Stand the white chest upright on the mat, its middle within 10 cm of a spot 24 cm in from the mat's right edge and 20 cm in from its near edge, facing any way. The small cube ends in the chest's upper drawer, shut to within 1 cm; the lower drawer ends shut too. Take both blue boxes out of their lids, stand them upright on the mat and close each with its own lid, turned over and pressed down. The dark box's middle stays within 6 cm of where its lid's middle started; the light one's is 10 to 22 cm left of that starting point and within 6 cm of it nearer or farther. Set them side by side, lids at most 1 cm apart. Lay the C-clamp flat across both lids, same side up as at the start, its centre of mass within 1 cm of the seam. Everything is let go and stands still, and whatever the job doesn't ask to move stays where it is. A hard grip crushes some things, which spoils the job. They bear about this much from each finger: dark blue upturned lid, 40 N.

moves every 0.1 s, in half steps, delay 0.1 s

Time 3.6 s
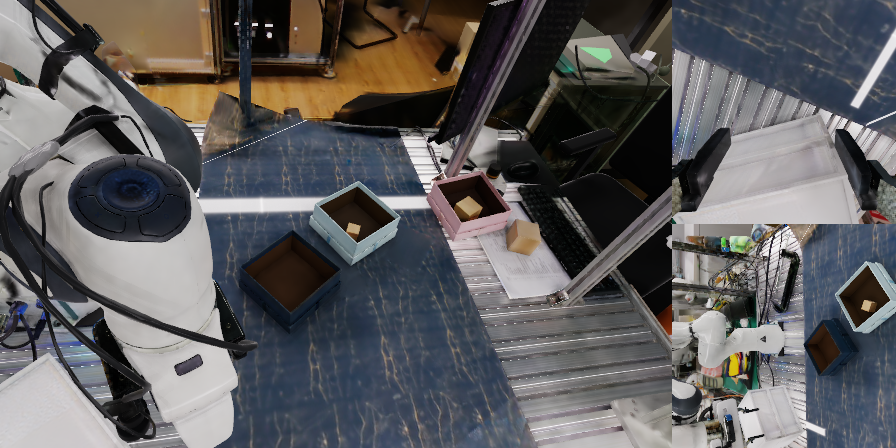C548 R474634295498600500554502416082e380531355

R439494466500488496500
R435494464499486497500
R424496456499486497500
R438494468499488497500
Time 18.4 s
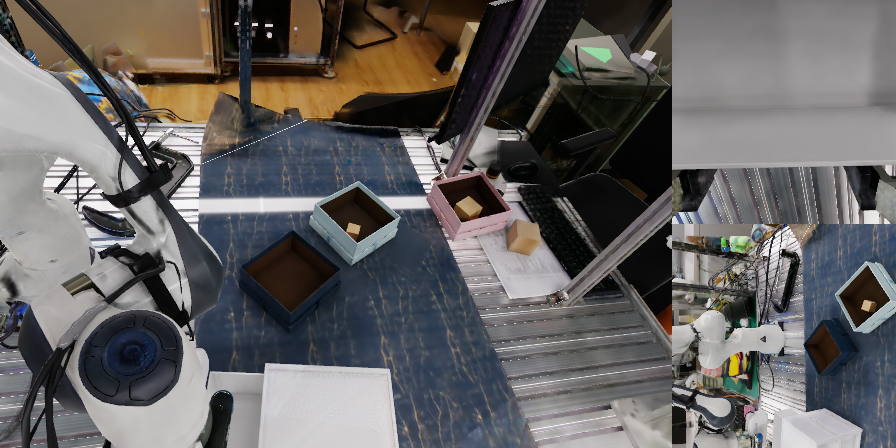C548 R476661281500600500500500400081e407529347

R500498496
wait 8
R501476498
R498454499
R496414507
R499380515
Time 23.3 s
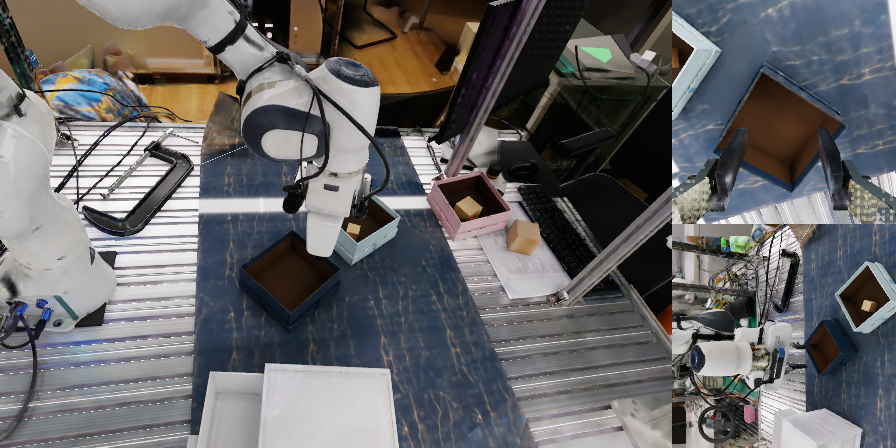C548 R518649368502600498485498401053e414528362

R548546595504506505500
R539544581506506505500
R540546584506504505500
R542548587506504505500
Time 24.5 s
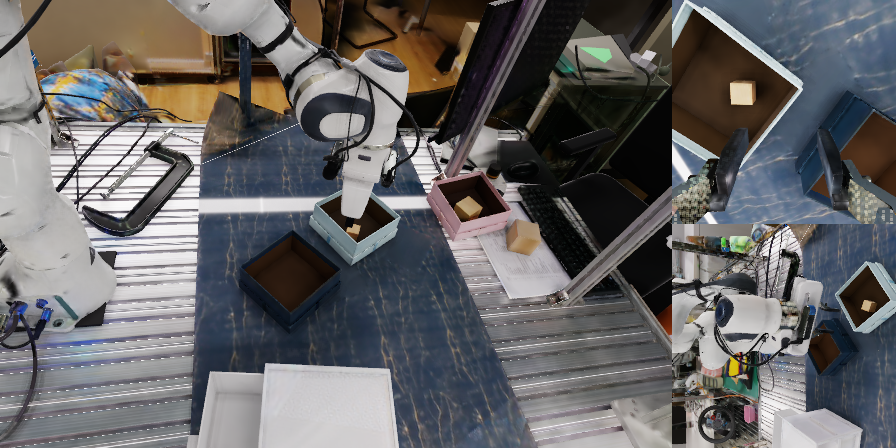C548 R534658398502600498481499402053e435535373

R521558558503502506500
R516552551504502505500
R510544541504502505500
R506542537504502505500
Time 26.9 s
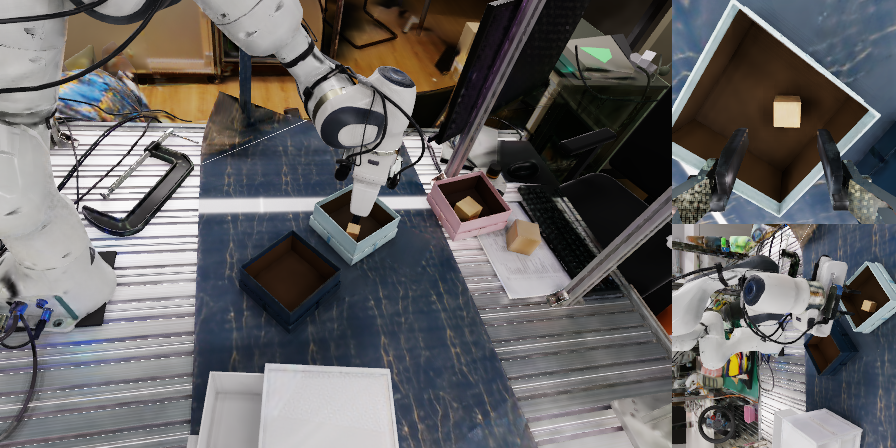C548 R540670411500600500479500402053e446543381

R494494495
R496494495
R496494495
R496496495
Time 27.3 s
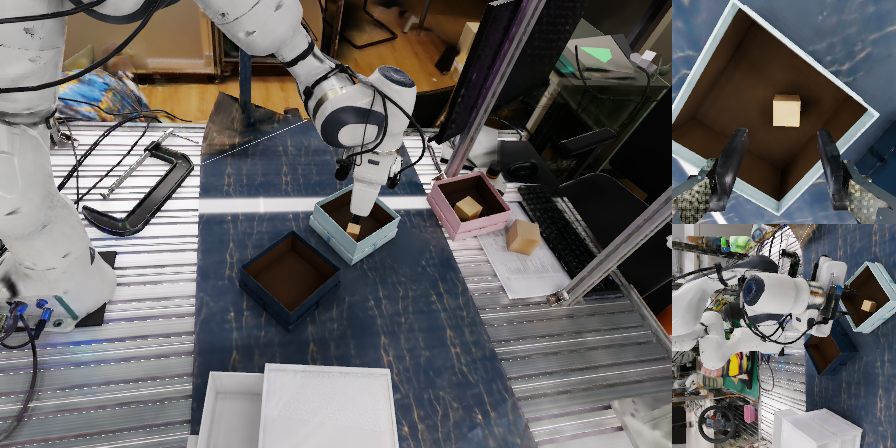C548 R540670411499600500480500402053e446543380

R496498495
R495502497
R495502497
R496502498
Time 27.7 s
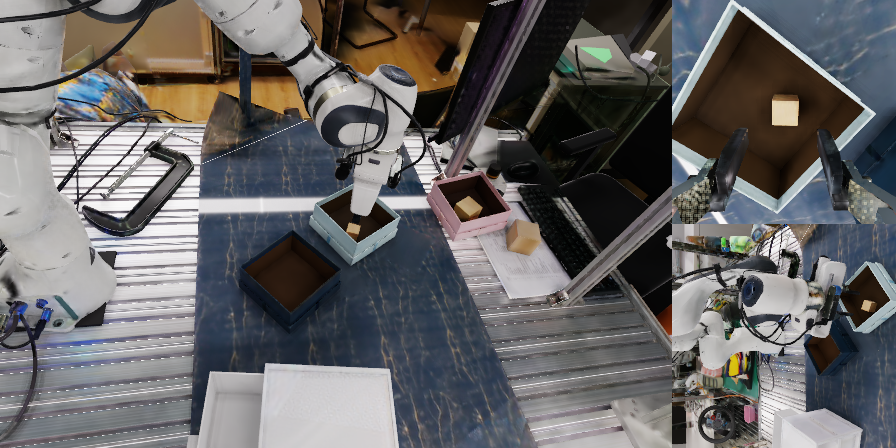C548 R540669410499600500480500402053e446543380

hold
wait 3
R502518501
R502536501
R502560501
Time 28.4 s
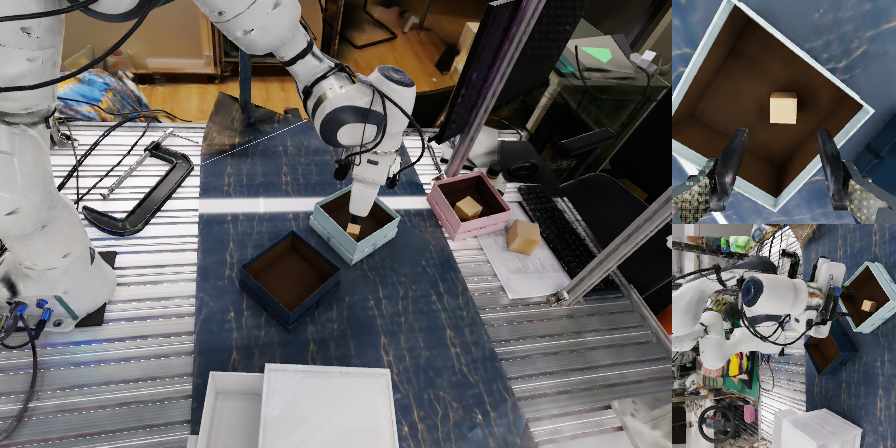C548 R539670410499600500480500402053e446543380

R505580503
R509594505
R512600506
R514586507
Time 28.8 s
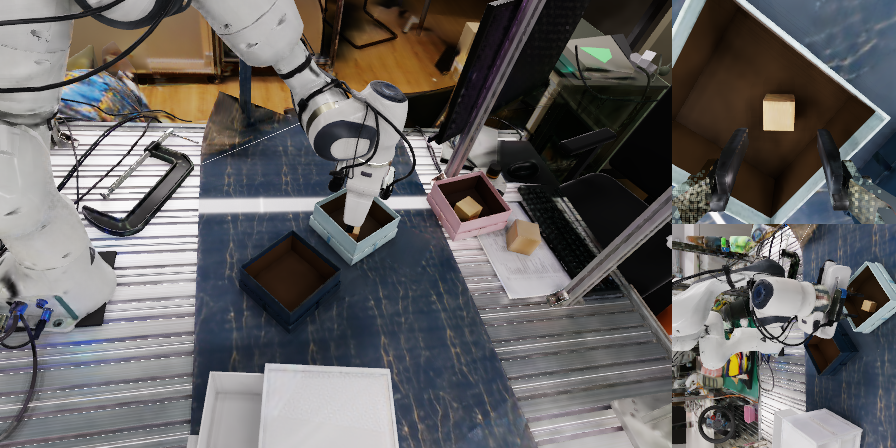C548 R537678409499600500479500402053e449545381

R513572509
R517546511
R518526514
R518514514
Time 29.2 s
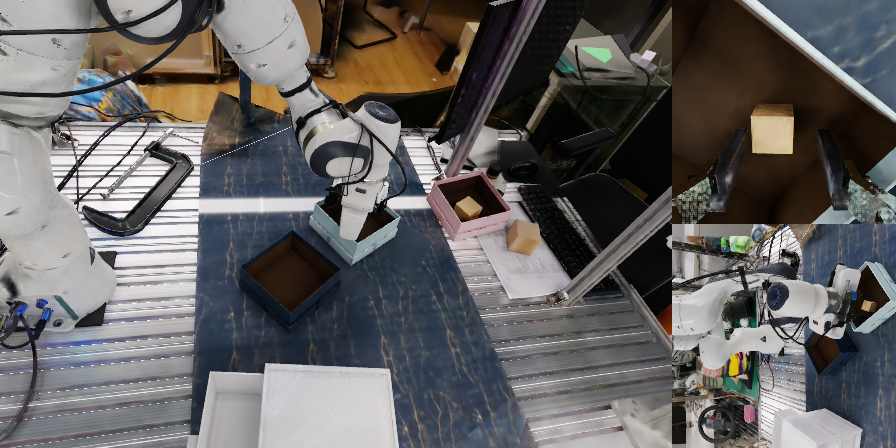C548 R537687408499600499479499402053e453549383

R519510515
R518512514
R518512514
R516512513501500498495
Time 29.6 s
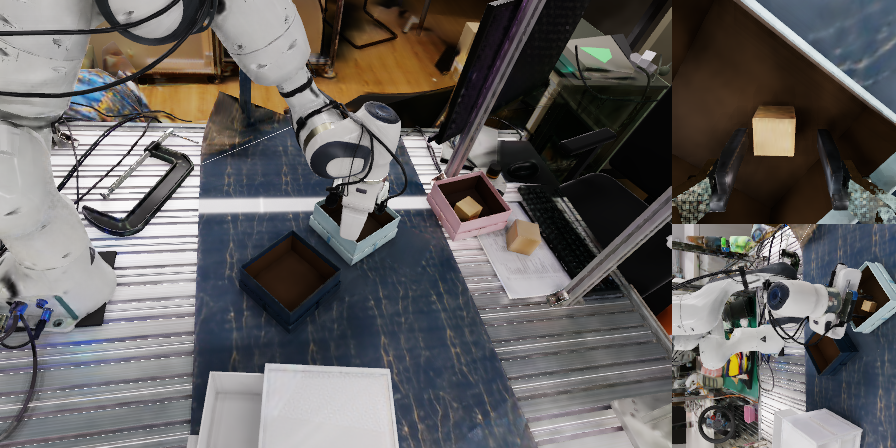C548 R537687409499600499479499402053e453550383

R512514508501500498495
R507510504500500500490
R504506500500500500490
R503500499500500500490
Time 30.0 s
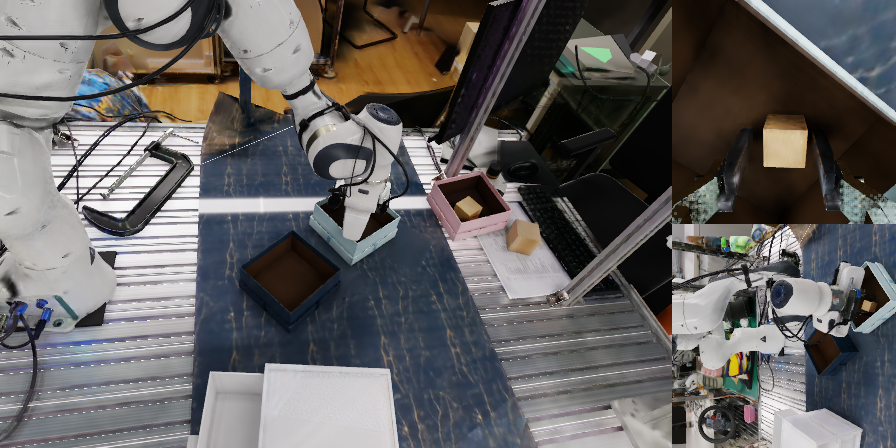C548 R539689410500600500480500402043e455551384

R500496500500500500490
R498496499500500500490
R496496500500500500490
R496496500500500500490
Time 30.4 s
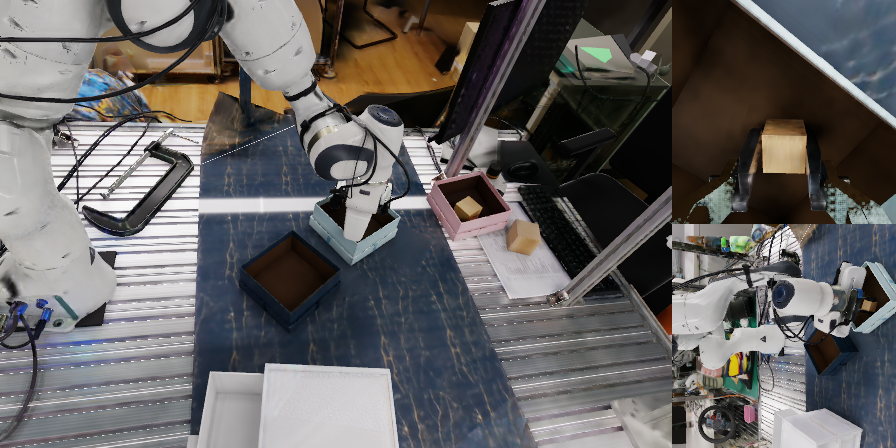C548 R540689410500600500480500402029e455552384

R496496500500500500492
R496496500500500500495
R496496500500500500495
R496482500500500500505
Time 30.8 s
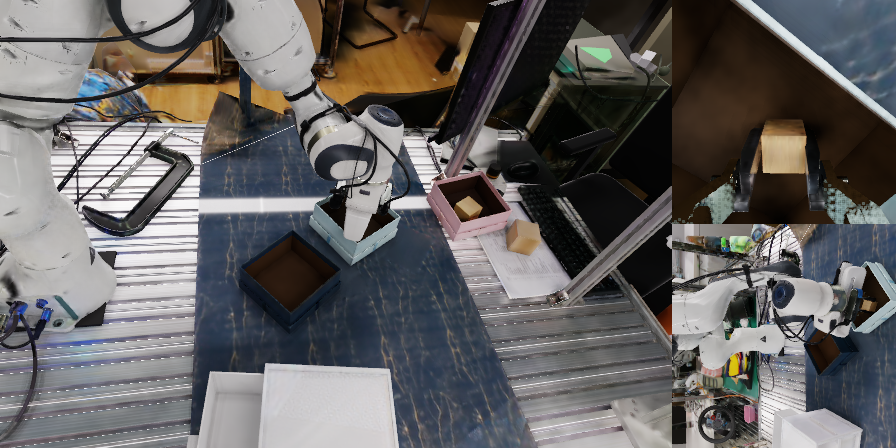C548 R540689410500600500480500402029e455552384

R496466500
R495430497
R493398496
R489374494
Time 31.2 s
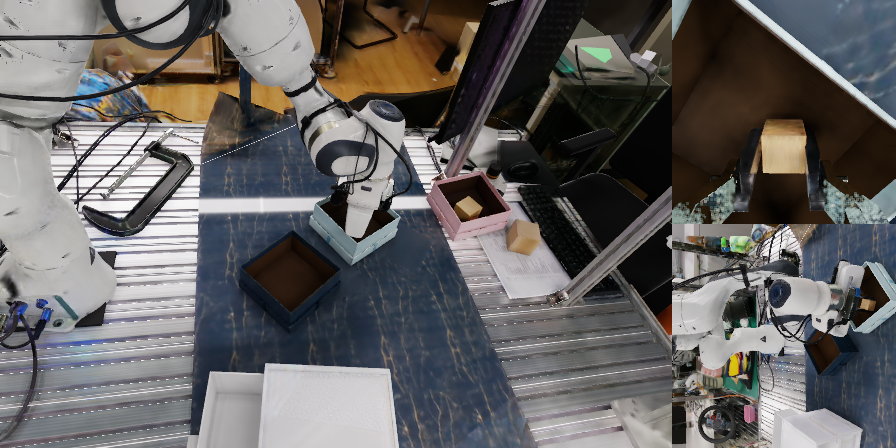C548 R540685411501600501480501402029e453550383

R488362492
R488384489
R489412487
R489454486
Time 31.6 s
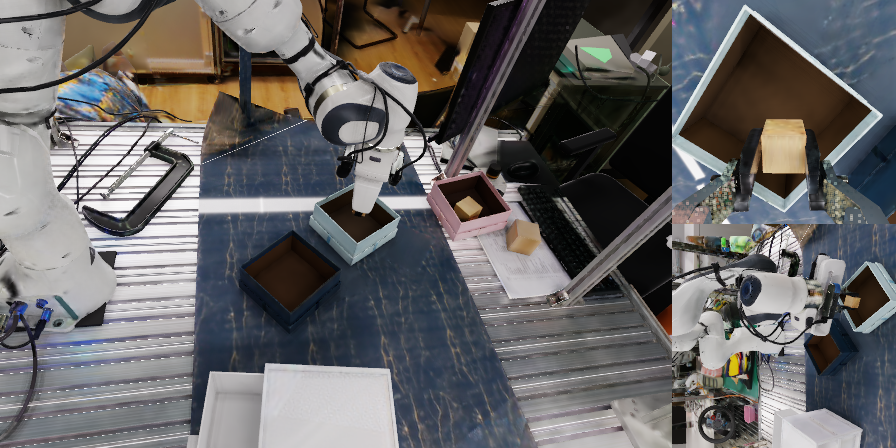C548 R541667412500600502480502402029e445543380

R490484484
R490502484
R490506484
R494504486
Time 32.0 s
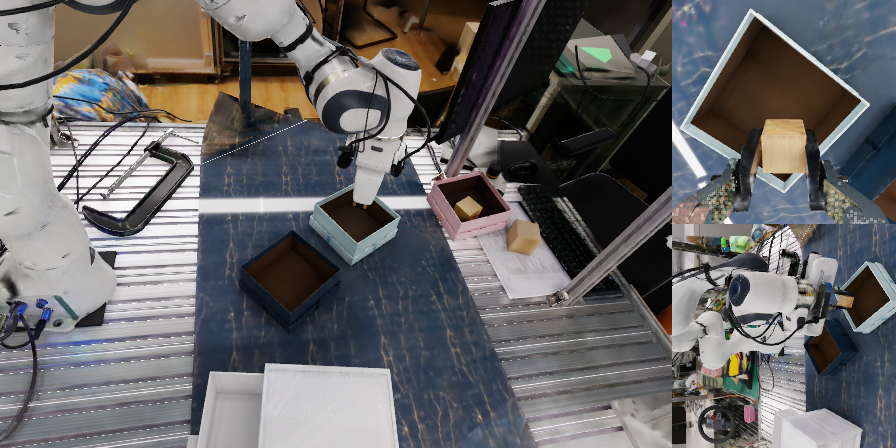C548 R540663412500600502480502402029e443541379

R498500490
R500496496
R500496500
R499496502
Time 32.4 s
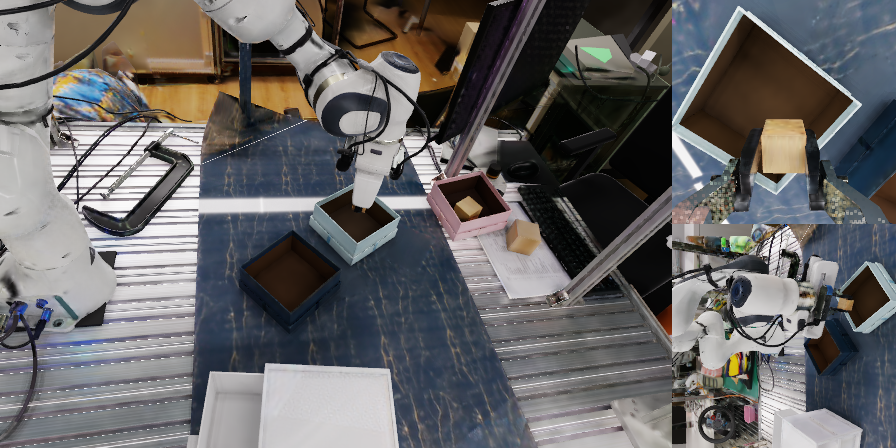C548 R539663410500600500480500402029e443541379

R498496504
R498496504
R499496502
hold
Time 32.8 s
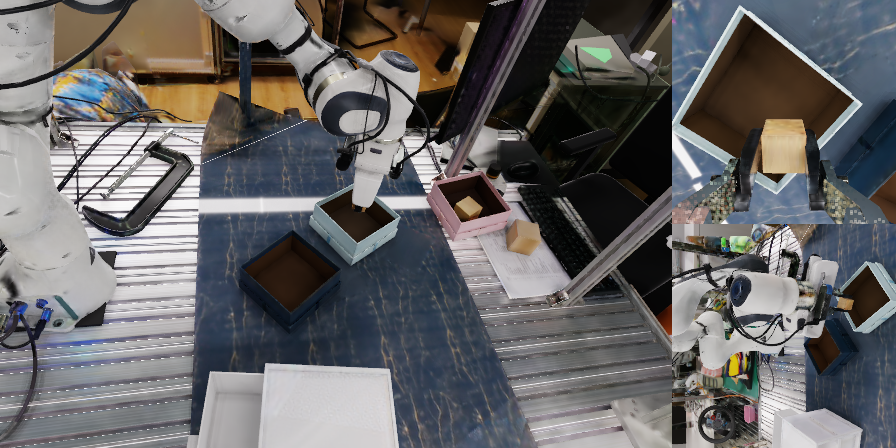C548 R539663410500600500480500402029e443540379

hold
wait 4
R487494482
R473488461500496500500
R457480439
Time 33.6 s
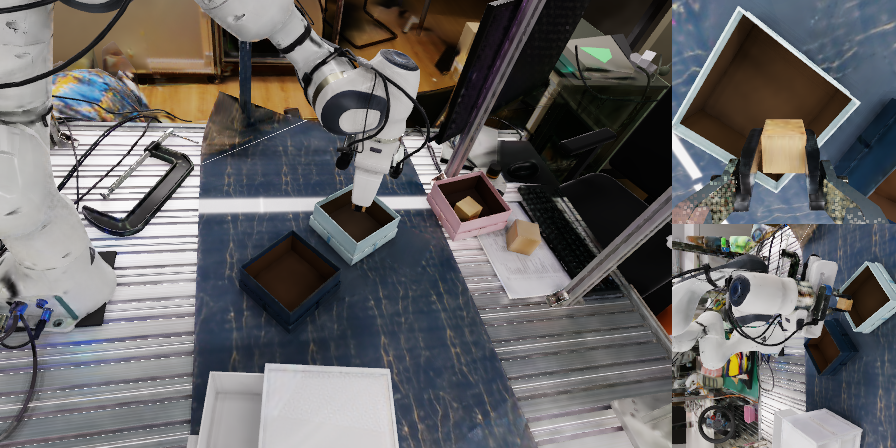C548 R539663409500600500479500402029e442540378

R447474425502492501500
R441470418503490499500
R453474435503490499500
R453474435504488497500
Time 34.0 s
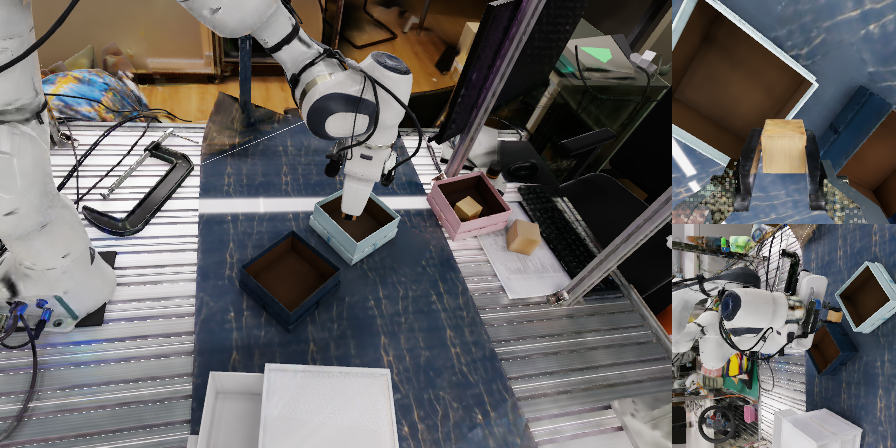C548 R532660399498600499480498402029e436536374

R453476435504488497500
R450474427504488497500
R460478439502490496500
R458476438503490495500
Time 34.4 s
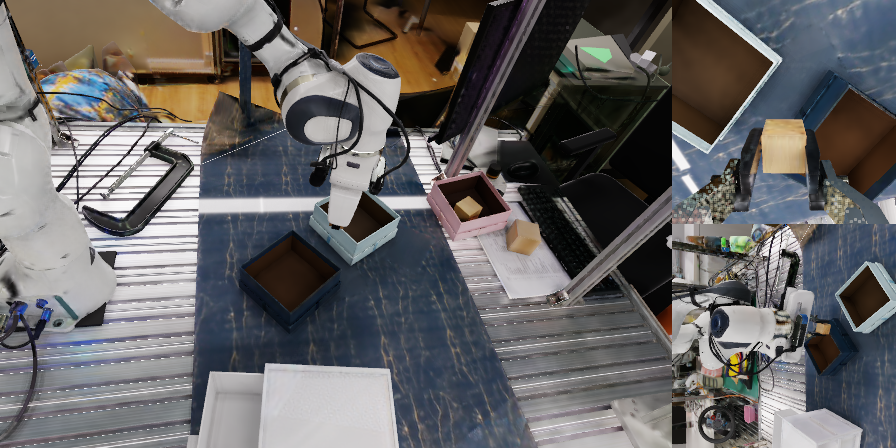C548 R525656389498600499483499401029e428532369

R454474436503488495500
R452474428503488495500
R462476439503488495500
R461474437503488495500
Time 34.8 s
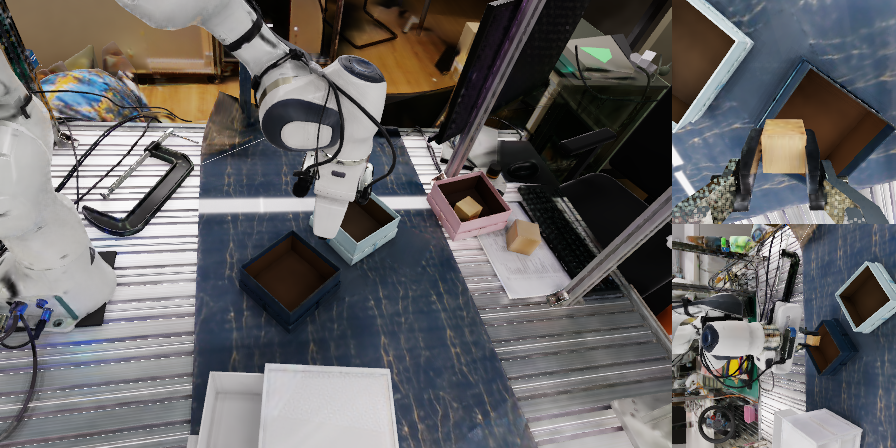C548 R518653380498600499486499401029e419530365

R457472435502488496500
R452470428502488496500
R460474439504490497500
R458472438504490497500
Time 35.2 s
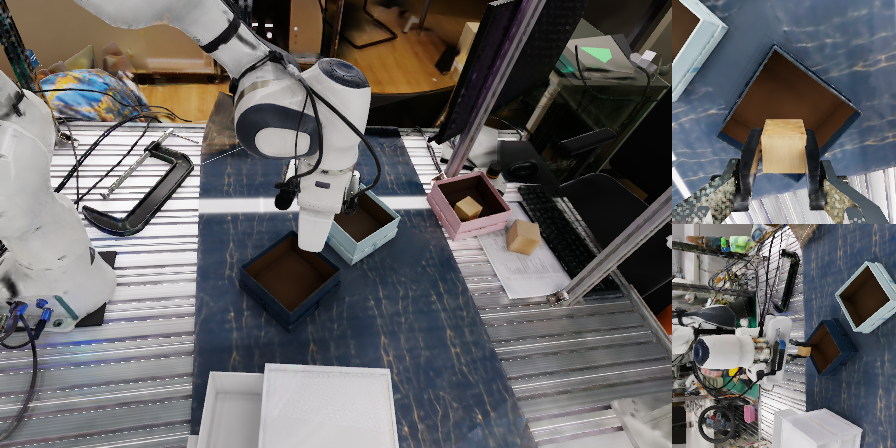C548 R512650370498600499489499401029e411528361

R455470434502490496500
R451468425502488496500
R460470439502490496500
R458468438502490496500
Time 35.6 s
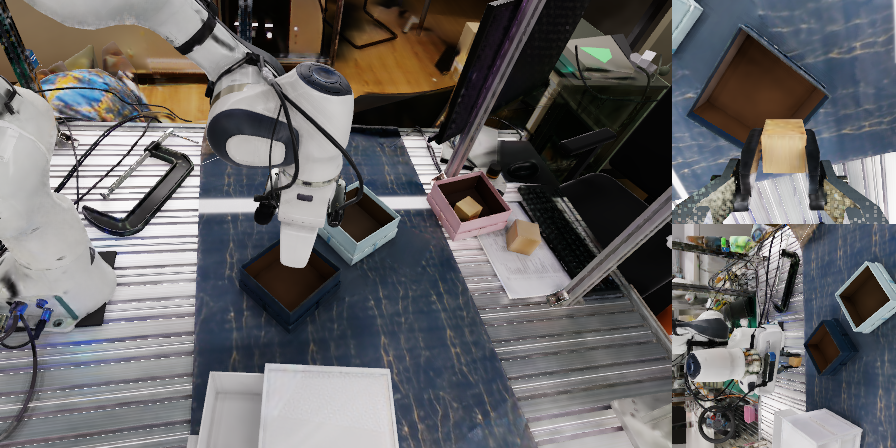C548 R505648360498600499492499400029e402528358

R457468435502488496500
R452466428502488496500
R462470439502490496500
R461470437502490496500
